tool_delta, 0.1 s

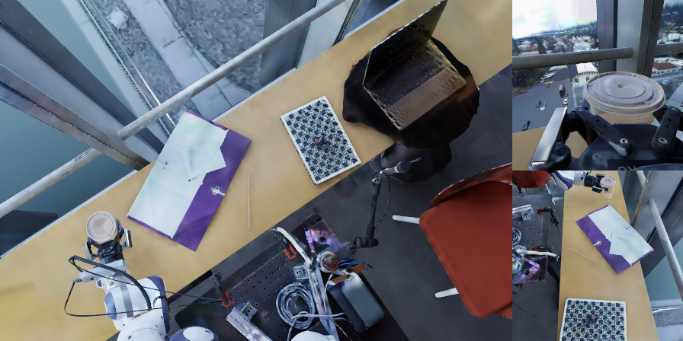R -496 1303 18, -31 9 95, 95 4 31, 87. Camera 1430, 1 99 15, 100 -1 0

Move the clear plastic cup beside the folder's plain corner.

R474482503506500495501
